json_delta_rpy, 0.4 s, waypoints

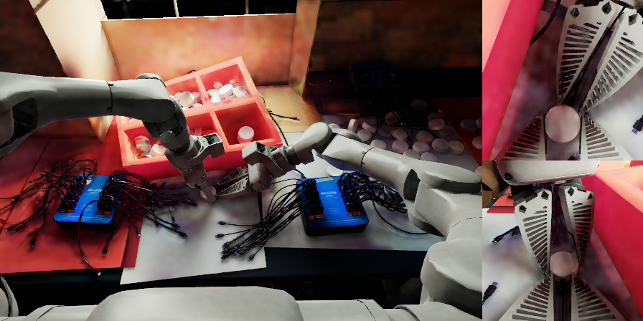R 517 33 21, -3 81 -58, 100 3 0, 21. L 515 72 19, 9 -17 -98, -90 -44 -1, 48. Camera -34 -32 801, 65 0 -76, -2 -100 -2

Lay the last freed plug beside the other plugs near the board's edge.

{"right": {"position": {"x": 0.0, "y": -0.2, "z": -1.0}, "rotation": {"roll": -0.1, "pitch": 0.0, "yaw": 0.0}, "grip": 0.10}, "left": {"position": {"x": -1.1, "y": -0.7, "z": 0.0}, "rotation": {"roll": -0.1, "pitch": 0.3, "yaw": 0.0}, "grip": 0.32}}
